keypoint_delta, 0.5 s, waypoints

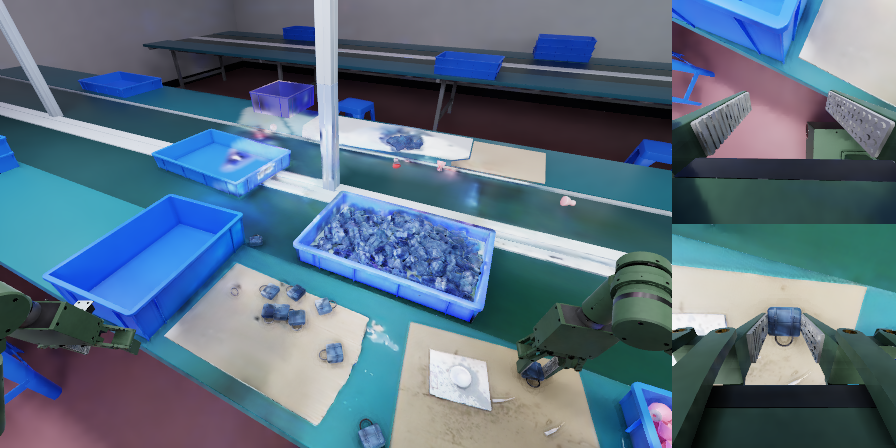R 415 648 349, 2 99 14, 97 2 -24, 40. L -436 574 349, -1 94 33, 100 1 0, 85. Base. Camera 679, 0 61 79, 100 0 0

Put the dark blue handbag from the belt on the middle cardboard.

R500505500482500504518501495 L500500500 B500500500
